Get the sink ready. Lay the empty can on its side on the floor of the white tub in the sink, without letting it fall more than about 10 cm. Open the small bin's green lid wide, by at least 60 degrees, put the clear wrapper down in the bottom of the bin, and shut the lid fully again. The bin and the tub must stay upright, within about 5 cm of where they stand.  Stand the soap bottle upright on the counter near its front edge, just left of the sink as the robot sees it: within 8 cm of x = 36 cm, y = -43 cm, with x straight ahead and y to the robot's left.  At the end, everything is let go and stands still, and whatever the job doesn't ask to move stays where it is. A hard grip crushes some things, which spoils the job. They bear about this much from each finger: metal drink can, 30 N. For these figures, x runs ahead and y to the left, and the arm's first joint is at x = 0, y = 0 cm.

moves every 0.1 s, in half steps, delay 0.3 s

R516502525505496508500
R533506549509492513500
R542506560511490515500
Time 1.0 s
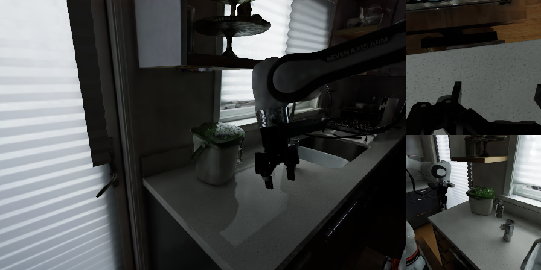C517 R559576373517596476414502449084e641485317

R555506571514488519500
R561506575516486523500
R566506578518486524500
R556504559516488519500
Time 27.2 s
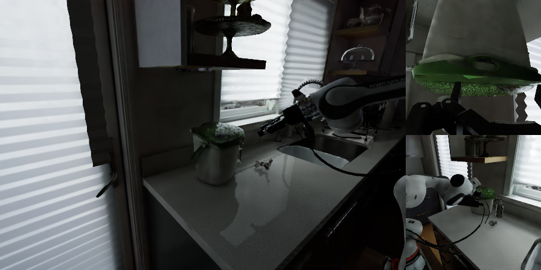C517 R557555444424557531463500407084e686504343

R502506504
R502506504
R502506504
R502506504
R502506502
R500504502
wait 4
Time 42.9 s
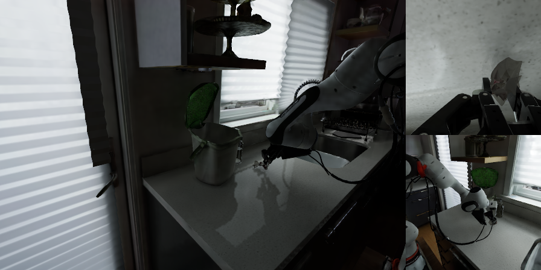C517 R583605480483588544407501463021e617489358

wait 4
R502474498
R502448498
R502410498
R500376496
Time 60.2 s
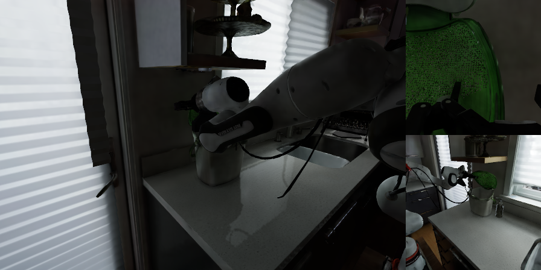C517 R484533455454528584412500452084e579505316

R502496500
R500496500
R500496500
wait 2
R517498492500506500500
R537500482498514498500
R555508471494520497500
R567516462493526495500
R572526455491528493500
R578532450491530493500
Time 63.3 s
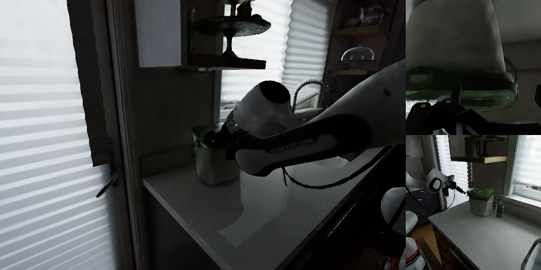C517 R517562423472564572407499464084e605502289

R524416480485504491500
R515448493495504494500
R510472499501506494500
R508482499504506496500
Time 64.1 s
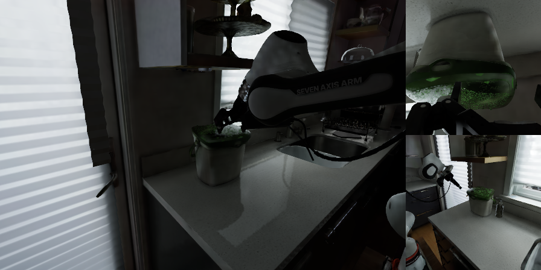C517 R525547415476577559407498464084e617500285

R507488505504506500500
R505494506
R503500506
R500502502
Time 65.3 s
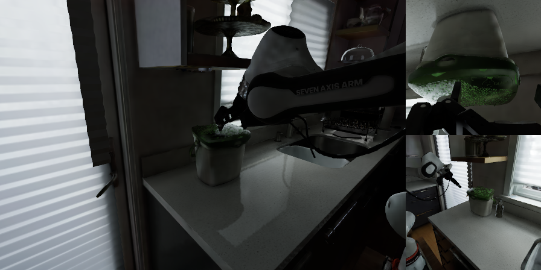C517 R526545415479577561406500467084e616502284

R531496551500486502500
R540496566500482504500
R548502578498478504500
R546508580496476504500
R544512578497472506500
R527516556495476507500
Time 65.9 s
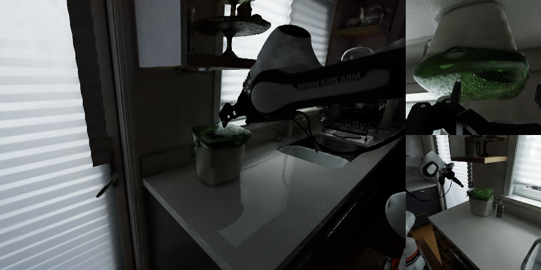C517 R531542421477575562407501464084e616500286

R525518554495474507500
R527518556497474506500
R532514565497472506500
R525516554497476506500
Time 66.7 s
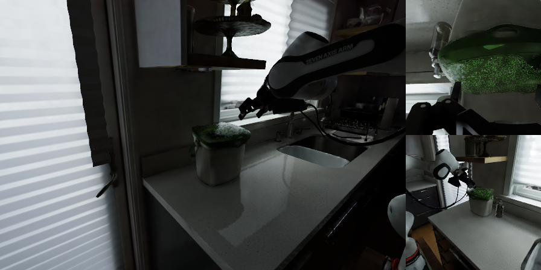C517 R546541443466575556414500449084e623490303

R520512566499476506500
R519514571499474506500
R525514576499474506500
R518516565496478504500
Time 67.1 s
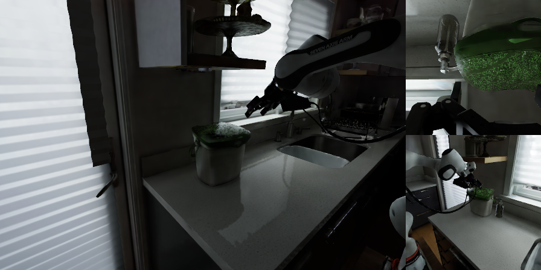C517 R553540452460575553419499442084e627487311

R518522567496476504500e520486586
R517524569497472506500e517490591
R521528576499470506500
R514528567499474506500
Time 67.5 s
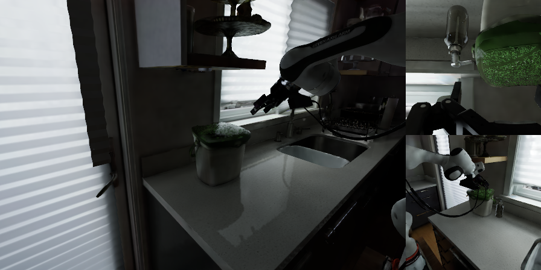C517 R560539462455573551424498435084e629484320

R511538571501472506500
R507546574501470508500
R510554581503466510500
R507550570501472508500
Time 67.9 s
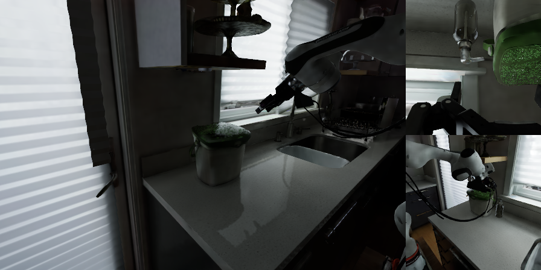C517 R566540472448572546431497427084e631483329

R501562570503470508500
R494570569505468510500
R493580573507464513500
R494570561507472509500
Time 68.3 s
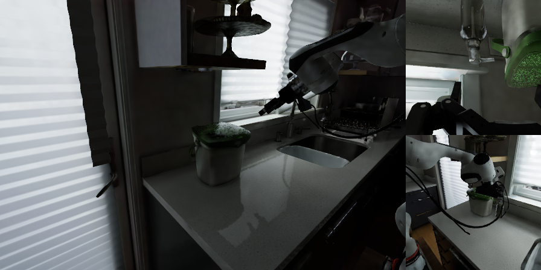C517 R570544482439569539441495419084e630484341

R492580559507474509500
R487586553507472511500
R485596554509468515500
R490582545507474511500
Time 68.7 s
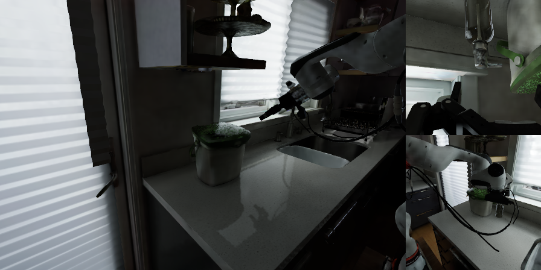C517 R572551490431564532454494412084e628486353

R488588545507476511500
R482588540509476513500
R477590536509476513500
R479588532509478513500
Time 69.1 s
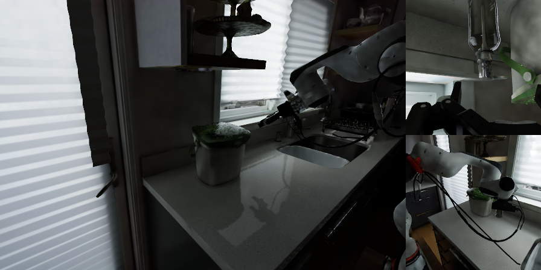C517 R571561495423559525466495406084e627490364

R482572526507482509500
R482562522505484508500
R482554518505486508500
R481548516505488508500
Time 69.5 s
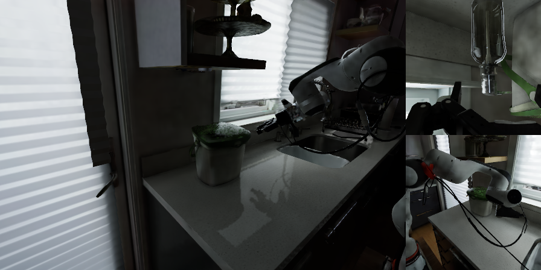C517 R570571499417553519476497403084e626495374

R483548514505490508500
R485546511505492506500
R485546509503492506500
R485544509503492506500
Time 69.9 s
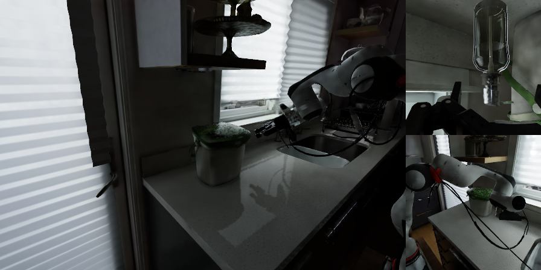C517 R569575501415550515482498402084e625499380

R485544509503492506500
R487540507503494506500
R488536505502496504500
R488532503
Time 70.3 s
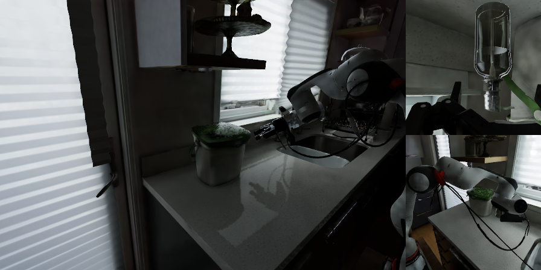C517 R568578502414549513485499401084e625501383

R488528501
R488526499
R490526499
R492526499
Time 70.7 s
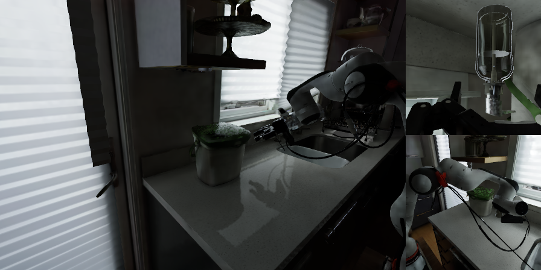C517 R568580503413548512486500401084e625502385

R494520499
R496510500
hold
R498494500
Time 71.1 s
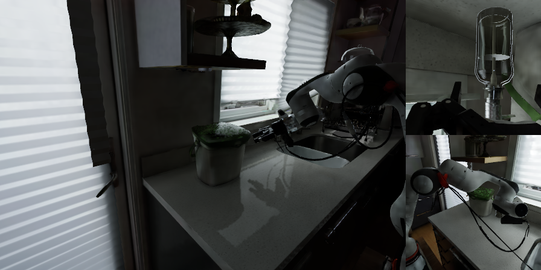C517 R567582503413547512487500401084e625503386

R498494500
hold
hold
hold
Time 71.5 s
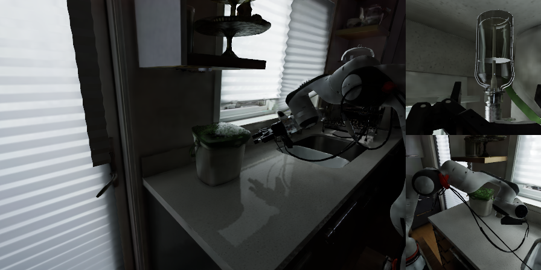C517 R566583503412547512487500401084e625504387

hold
hold
hold
hold
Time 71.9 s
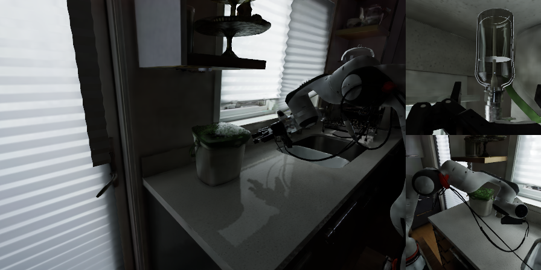C517 R566583503412547511487500401084e625504387

R482514496
R457526496
R435540496
R420554500
R432552500
R436550506
R443544511
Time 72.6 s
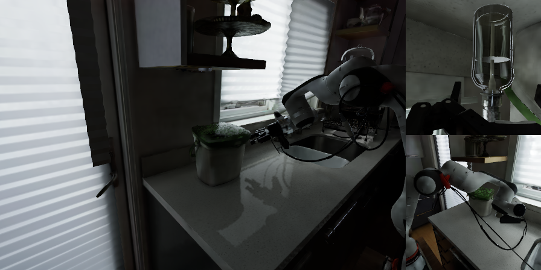C517 R560585502412546510488500401084e623504387

R445540517
R444538521
R462530522
R478520520
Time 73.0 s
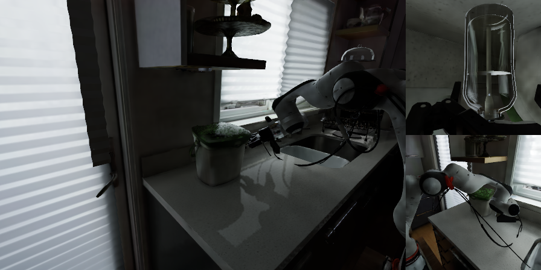C517 R550591501412547510488498401084e619507389

R492514519504502500460
R498508518504502500460
R498506516504502500460
R497508512504500500460
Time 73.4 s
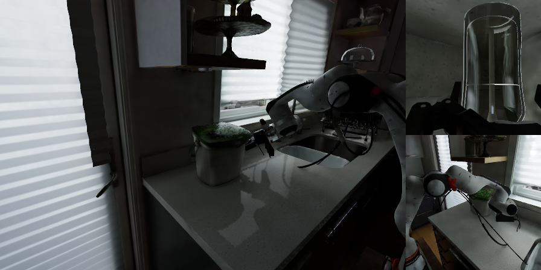C517 R544595502412547510488498401083e617509390

R499508510502500500460
R499508510502500500460
R501508508502500500460
R503508506
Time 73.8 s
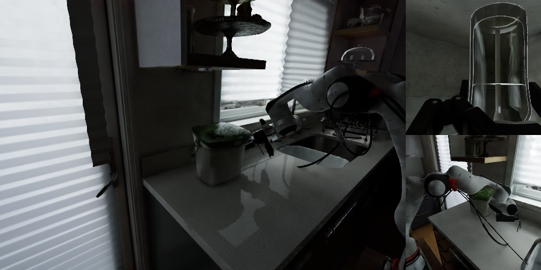C517 R544594503412547510487499401069e617509391

R504508502
R504508500
R504510500
R516490502
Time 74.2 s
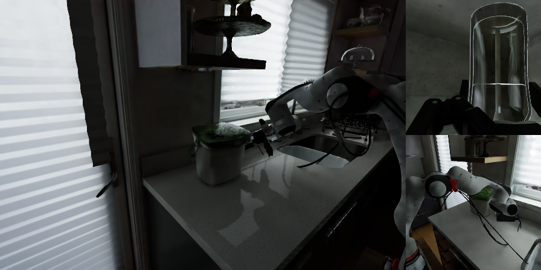C517 R543594504412546511487499401069e617510392

R527470506
R543456508
R553442507
R540442502
R522442494
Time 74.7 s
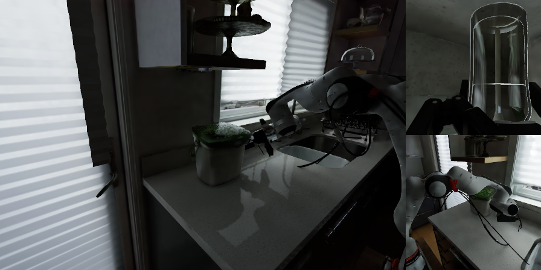C517 R545594505412547512487500401069e618510392

R505442485496496504490
R494442480496496504490
R492442481497496506490
R494446482494498505490
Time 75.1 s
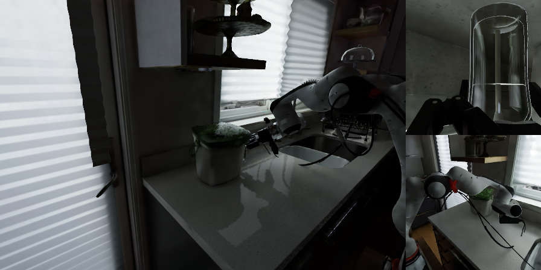C517 R552594508414549514485502401069e620510392

R497458486
R501478490
R499496492
R499508492
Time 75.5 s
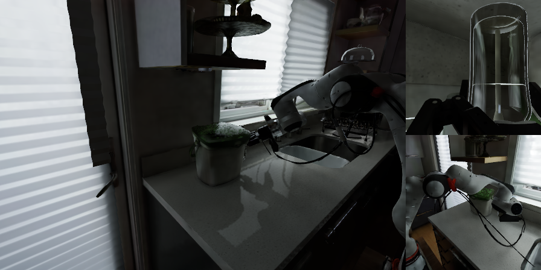C517 R551589507413547512487501401069e620509391

R499514494
R502510496
R502504500
hold
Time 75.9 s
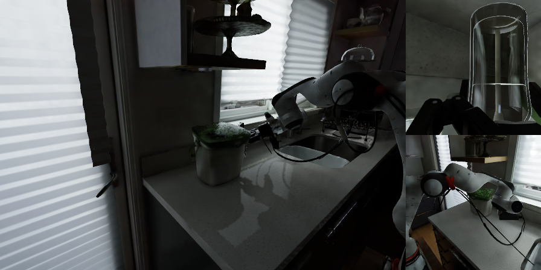C517 R550586506412547511487499401069e620507390

R500498504
R498496504
R498496504
R498498504
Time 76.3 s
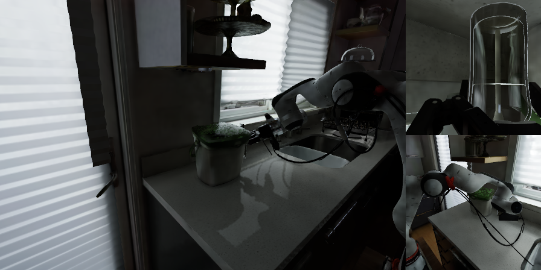C517 R551587505413547511487499401069e620507390

R498498504
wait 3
R528500495502504500490
R557500485502508500490
R576500477502510502490
R593498467500512502490
R599496460500514504490
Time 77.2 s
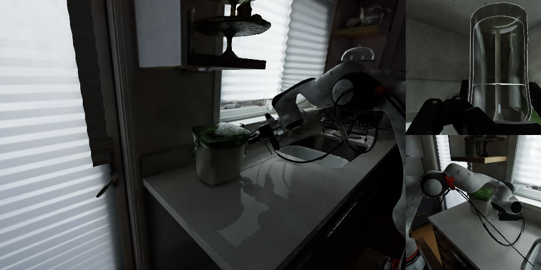C517 R552587505413548512486499401069e620507389

R598494457500514504490
R571492461500510504490
R569492461500510504490
R571492461500510504490
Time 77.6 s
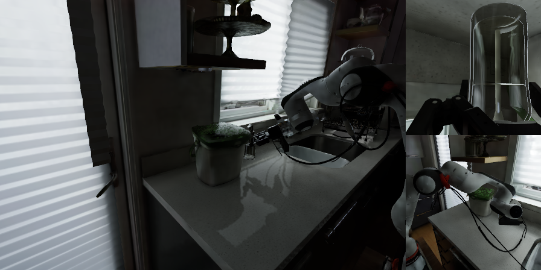C517 R565588503414548517481500402069e624503385

R580494458500512504490
R565492466500510504490
R569492465500510504490
R573490463500510504490
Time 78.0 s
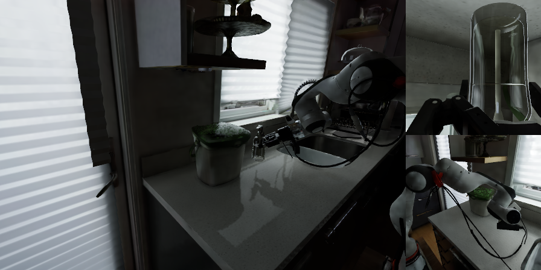C517 R576588499415548522475500403069e627499381

R583490460500512504490
R563490468500510504490
R567488466501510506490
R569486465501510506490
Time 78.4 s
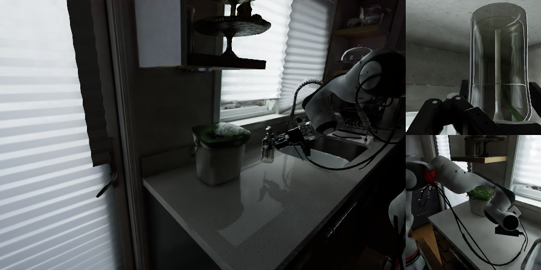C517 R587589496417549526470500405069e630496376

R579488462503510506490
R561486468503508506490
R565484466503508506490
R567484464501508506490
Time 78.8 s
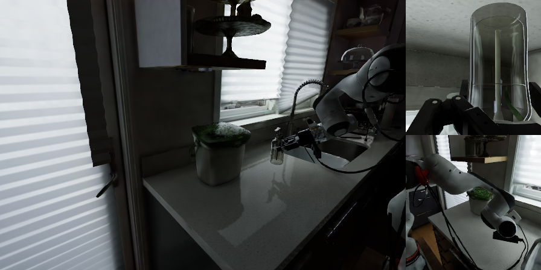C517 R599589492419549531464500407069e632493372

R577484461501508506490
R561484466503506506490
R565486464503506506490
R569486463501506506490
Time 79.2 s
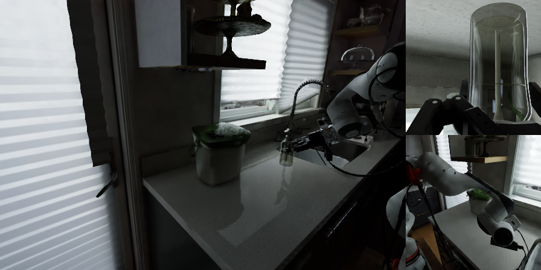C517 R610589489421549536458500409069e635492369

R579488460500508504490
R561486466500504504490
R563486464500504504490
R567486462500504504490
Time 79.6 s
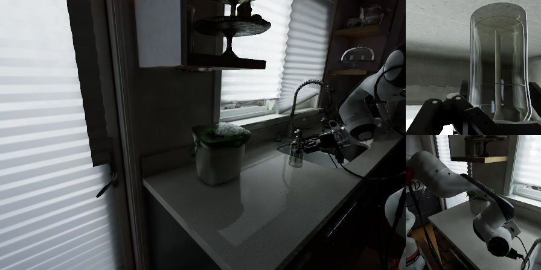C517 R621589486423548541453500412069e637490366

R578488458500506502490
R561488464
R565486462502504504490
R567486462502506504490
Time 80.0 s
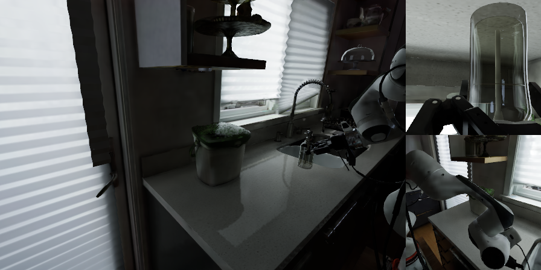C517 R632589482425548545448500414069e639489363

R576488459500508504490
R561488464
R557494466500502502490
R549498469502502502490
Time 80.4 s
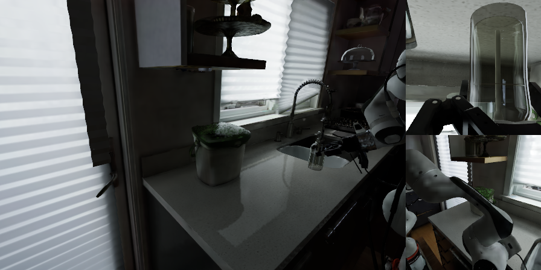C517 R643589479428548550444500417069e641489361

R546502472
R542504474500500504490
R532504479
R523510484
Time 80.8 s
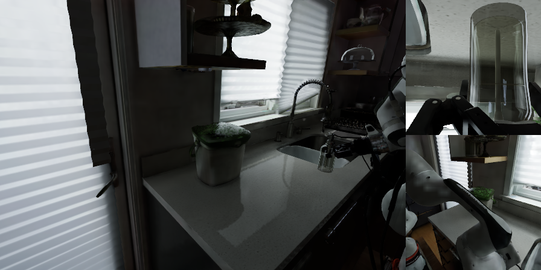C517 R653589475430548553440500420069e643489360

R515516489
R509520491
R509522491500496502490
R509522493
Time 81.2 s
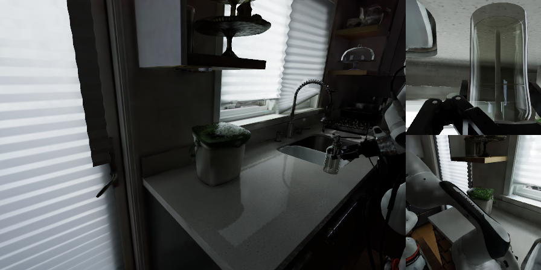C517 R658590473431547555438500422069e644489360

R512520495
R512516497
R510508497
R508506499
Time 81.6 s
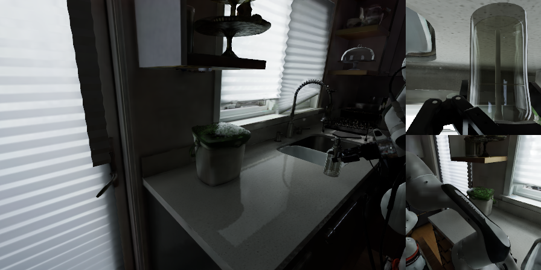C517 R658594472431548554438500421069e645489361

R508506499
R508506499
R508506499
R508506501
R506506503
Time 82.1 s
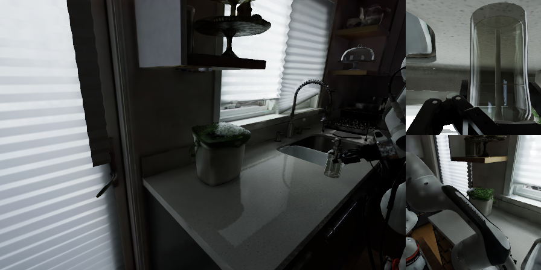C517 R659594472431548554439500421069e645490362

R505506506
R503506506
R502506504
R500506502
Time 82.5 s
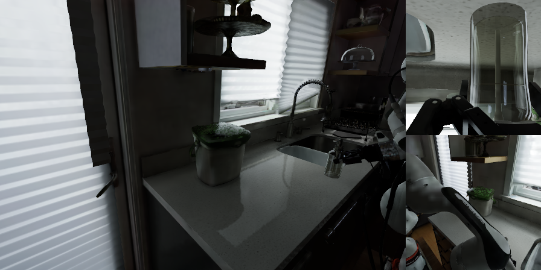C517 R659594471430546554439500421069e646490363

R500506500
R500506500
R500506500
R500506500
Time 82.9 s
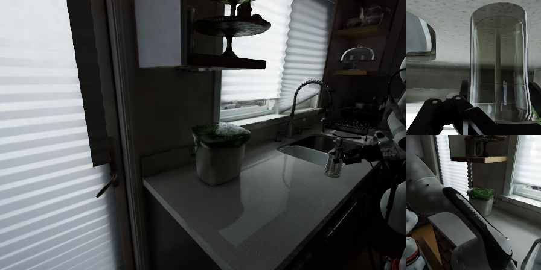C517 R660594472429546554439500420069e646490363

R500506500
R500506500
R500506500
R500506500
R500506500498500498515
R500506500498500498515
R500506500498500498515
R498502500500500500509
R496496500
R498492500
